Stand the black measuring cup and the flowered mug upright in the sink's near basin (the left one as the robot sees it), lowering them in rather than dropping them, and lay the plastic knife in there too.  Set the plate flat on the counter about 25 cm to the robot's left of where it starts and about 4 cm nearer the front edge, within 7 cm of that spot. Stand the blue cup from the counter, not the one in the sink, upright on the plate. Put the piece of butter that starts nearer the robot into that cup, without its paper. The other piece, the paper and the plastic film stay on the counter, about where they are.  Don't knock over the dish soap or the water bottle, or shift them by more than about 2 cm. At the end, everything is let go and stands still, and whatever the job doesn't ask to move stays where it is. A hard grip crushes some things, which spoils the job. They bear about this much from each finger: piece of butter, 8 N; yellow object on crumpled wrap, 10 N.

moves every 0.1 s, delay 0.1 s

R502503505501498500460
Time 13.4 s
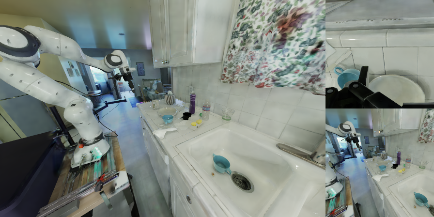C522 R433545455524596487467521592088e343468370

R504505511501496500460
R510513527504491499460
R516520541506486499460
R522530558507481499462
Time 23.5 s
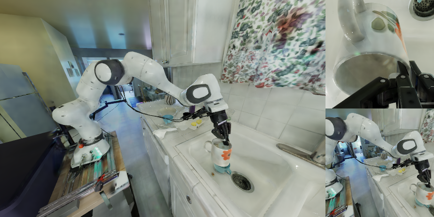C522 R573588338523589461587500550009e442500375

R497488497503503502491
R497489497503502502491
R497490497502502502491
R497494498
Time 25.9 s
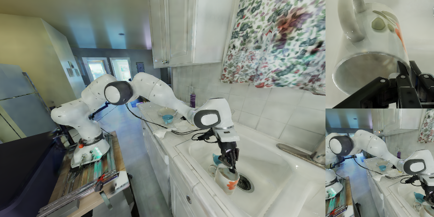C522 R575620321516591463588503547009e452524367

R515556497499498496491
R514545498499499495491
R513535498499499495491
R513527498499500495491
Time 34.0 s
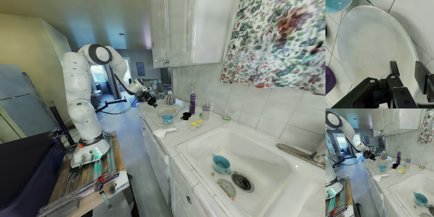C522 R474591484558576472435565539026e398473410

R501504521494493500500
R505498513495496499500
R507494508496498498500
R507492506497498498500
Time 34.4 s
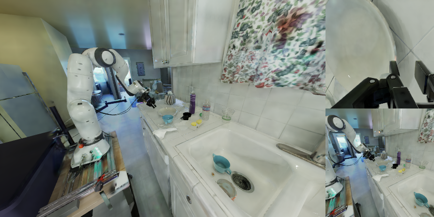C522 R473594488558576473432564535026e400475414

R506492506497498498500
R505493505497498498500
R504494505497499498500
R502497503
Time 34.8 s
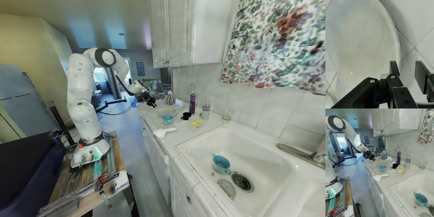C522 R474592489560575472433566533026e400475414

R502500502
hold
hold
hold
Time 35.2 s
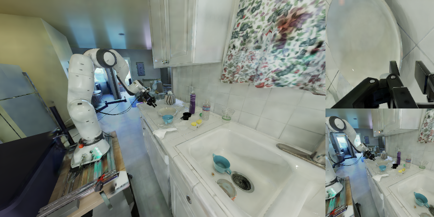C522 R474592490560574471433567532026e400476415

hold
hold
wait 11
R502503499500500500495
R505508499500500500495
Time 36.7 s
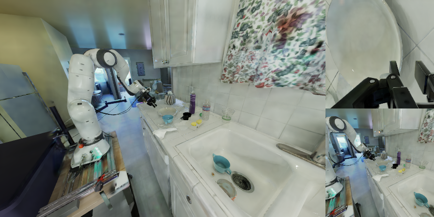C522 R475592490560574471433567532026e401476415

R512517498
R517526497
R519530497
R519530499
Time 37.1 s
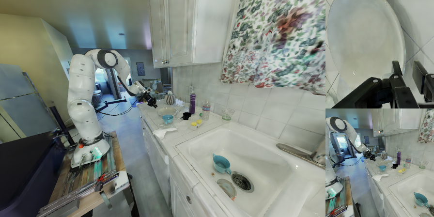C522 R477594488561573470433568530021e402477416

R519528501503501501500
R518526501503500500500
R516523502503500500500
R514521502503500500500
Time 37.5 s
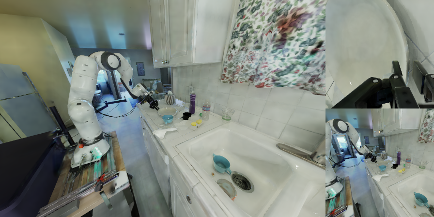C522 R482601485560573469433568530021e406480418

R510516504503500500500
R507512506504500500500
R505509507504501500479
R503507507503501500479
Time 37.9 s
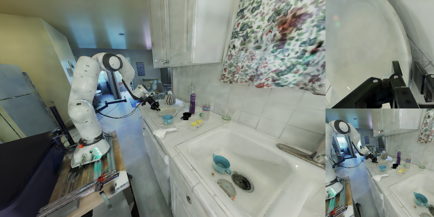C522 R484604485560574469433568530018e408481418

R503507506503500500482
R503507506503500500493
R503506505
R502506504
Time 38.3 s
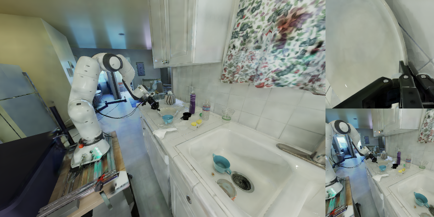C522 R485604485561574470433568531003e408482419

R501506504
R499505503
R499505503
R498505502
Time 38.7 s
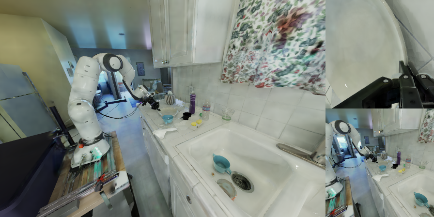C522 R485604486561574471433567532004e408482419

R498504502
R497498505
R496493509500499499496
R490481519499497497496
R484469528498495495496
R469467540497492495496
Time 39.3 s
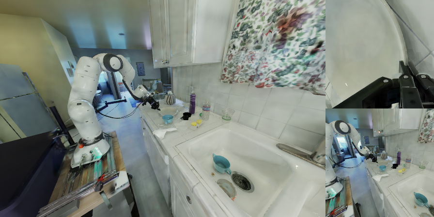C522 R484603490562574473433568531003e407482420

R457468546496490495497
R448471549495489495497
R445474550495488495497
R444477550495488496497
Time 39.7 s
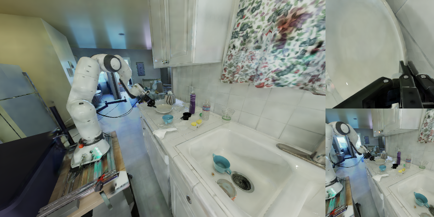C522 R468600507565573482430568523003e402483424

R446479550496488496497
R452479547496488496497
R456479544495489495497
R471486532495490495497
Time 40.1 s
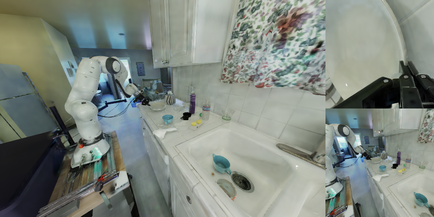C522 R449600523567574492427567515003e398485429

R482494521495492495497
R496501509495494496497
R504503502496496498497
R507501500497498500497
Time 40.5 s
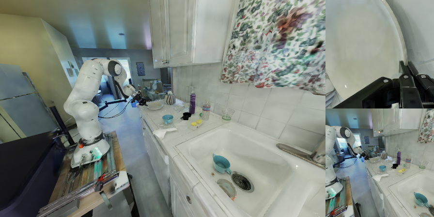C522 R444604529568573495427568508003e397488433

R505504498498499503497
R503503498498499503497
R502503498498499503497
R501502497498499502497
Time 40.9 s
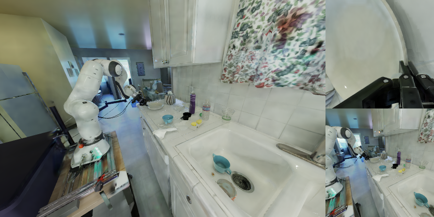C522 R445604529568573496427568508003e398489433

R500502497498499502497
R500502497498499502497
R500502497498499502497
R500502497498499502496
R499502497
R499501498
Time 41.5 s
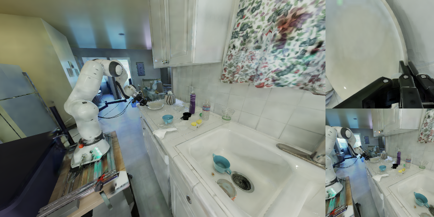C522 R445605529567574496426567507004e398489433

R498501498
R498501498
R498501498
R498501498499500501514
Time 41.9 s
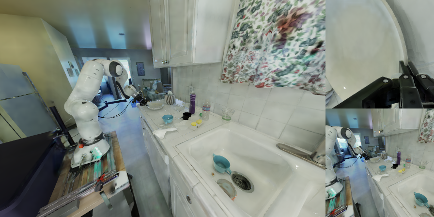C522 R445605529567574496426567506004e399489433

R498501498499500501512
R498501498499500501512
R499500498499501500509
R500495500
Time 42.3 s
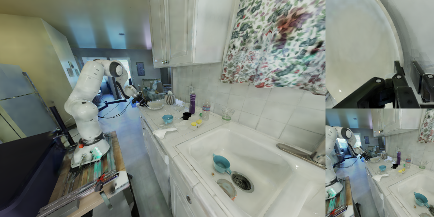C522 R445606529566575495425566505016e399489433

R500494501
R499494501
R500494500
R500494500
R500495500
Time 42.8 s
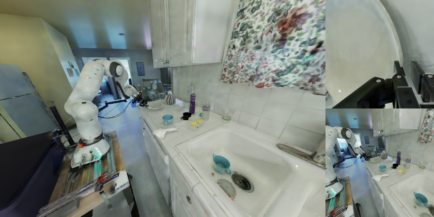C522 R445606529566575495425566506016e399489433

R501495499
R497491499
R493487499
R488475495501501500500
